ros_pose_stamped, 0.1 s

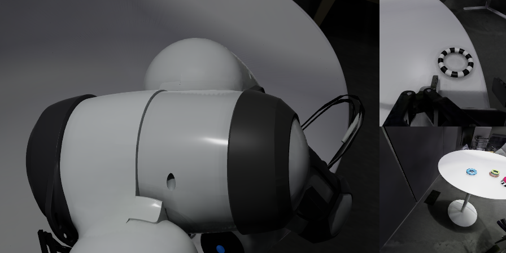R 441 -395 16, 43 -68 -59, -84 -54 1, 80. Camera 11 -14 950, 55 -19 -81, -33 -94 0
pose: {position: {x: 0.4412, y: -0.3946, z: 0.0159}, orientation: {x: 0.782, y: -0.426, z: 0.397, w: 0.220}}
gripper: {position: 0.0797}

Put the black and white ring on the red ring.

pose: {position: {x: 0.4515, y: -0.3950, z: 0.0176}, orientation: {x: 0.781, y: -0.418, z: 0.407, w: 0.221}}
gripper: {position: 0.0801}
